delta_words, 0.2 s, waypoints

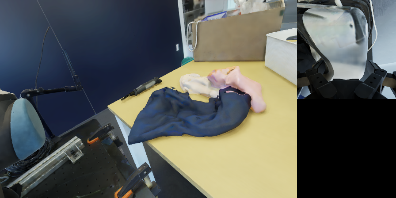R -295 224 -6, -39 91 -16, 38 0 -92, 85. Camera 362, -11 49 86, 97 23 0

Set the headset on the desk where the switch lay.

R left 6 down 14 near 2 ccw 1 close 1
